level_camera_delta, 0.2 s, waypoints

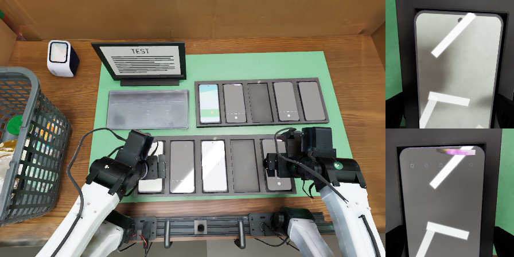R 277 690 124, -8 97 24, 100 8 1, 89. L -140 690 117, 7 97 25, 100 -8 2, 90. Camera 791, 0 94 33, 100 0 0

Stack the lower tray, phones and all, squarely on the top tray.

R507499510500498500490 L508498510501500499490
